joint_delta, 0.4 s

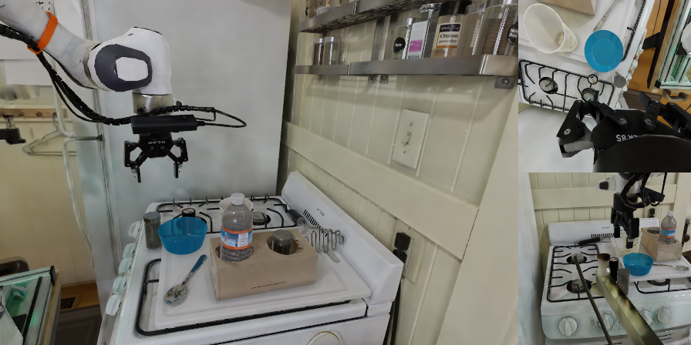R joints 26 -24 1 -150 2 126 -67, 355 182 220, 1 1 -100, -100 -2 -1, 86. Camera 258 -543 492, 45 83 -32, 89 -46 6

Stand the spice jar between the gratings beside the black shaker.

R496481499528493443496501
